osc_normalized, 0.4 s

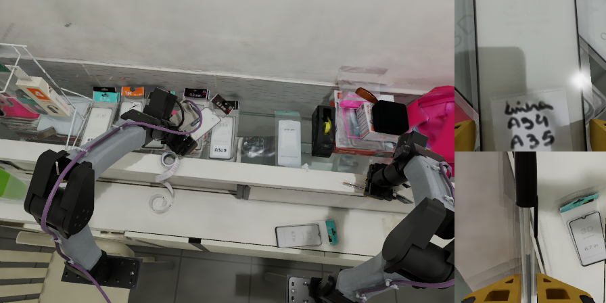R 302 -438 32, -4 1 -100, -98 22 4, 6. L 412 138 43, 30 -31 -90, -69 -73 2, 75. Camera 54 -26 879, 36 2 -93, 10 -99 1

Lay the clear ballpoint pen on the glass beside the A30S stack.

[0.017, 0.053, 0.199, -0.003, -0.002, 0.248, 1.00, -0.117, 0.231, 0.166, 0.006, -0.013, 0.172, -0.47]
